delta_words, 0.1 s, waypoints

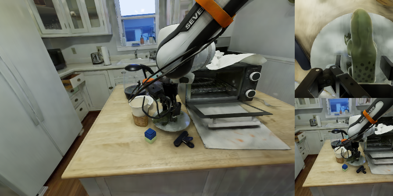R 76 313 415, 0 100 0, -35 0 94, 66. Camera 350, -3 46 89, 100 7 0

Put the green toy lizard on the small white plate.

R up 20 ccw 1 open 1
